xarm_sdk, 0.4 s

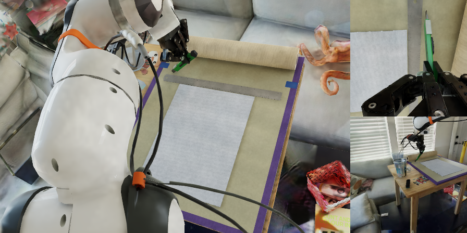R 715 10 105, 7 -20 -98, 96 -24 12, 8. Camera 151 -179 724, 51 26 -82, 13 -97 -22
arm.set_servo_cartesian([715.3, 10.1, 105.2, 173.2, 9.9, 74.8])
arm.set_gripper_position(74)

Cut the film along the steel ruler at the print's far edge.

arm.set_servo_cartesian([715.0, 0.6, 101.9, 174.6, 9.7, 75.5])
arm.set_gripper_position(4)
